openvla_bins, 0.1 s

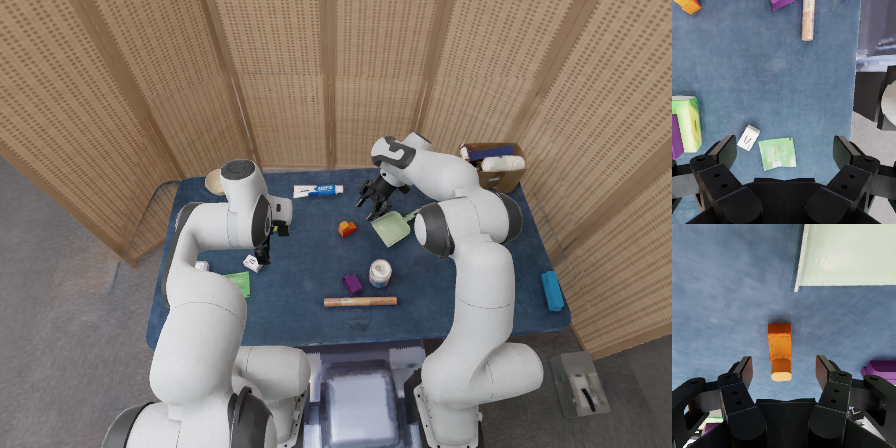R 104 -49 1334, -52 68 52, 49 73 -47, 58. L -186 64 1016, 3 53 85, 3 85 -53, 85. Camera 1211, -2 -52 -86

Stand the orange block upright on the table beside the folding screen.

128 128 128 128 127 128 174 128 128 128 128 128 128 255
